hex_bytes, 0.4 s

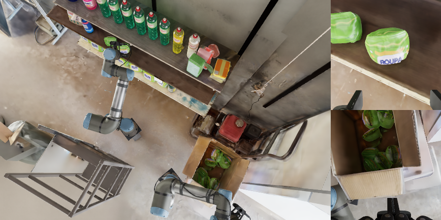R 386 1578 -244, -2 97 24, 76 17 -63, 1. L -354 1568 880, 6 87 48, 99 -1 -11, 87. Camera 2099, 0 96 26, 100 0 0

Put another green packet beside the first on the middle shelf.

800800800800800800FF869C83D6FE800800800000
